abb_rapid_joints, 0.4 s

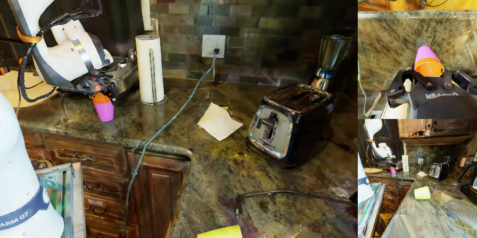R joints 25 5 31 -151 -48 173 48, 224 444 68, 21 27 -94, -81 59 -1, 77. Camera 201 -419 474, 31 80 -51, 93 -36 0
MoveAbsJ [25.4,4.6,31.4,-150.8,-47.5,173.5,48.4], vmax, fine, tool0;
g_MoveTo 76.6;

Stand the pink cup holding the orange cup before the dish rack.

MoveAbsJ [25.7,6.8,31.3,-148.7,-47.5,173.0,48.6], vmax, fine, tool0;
g_MoveTo 36.7;
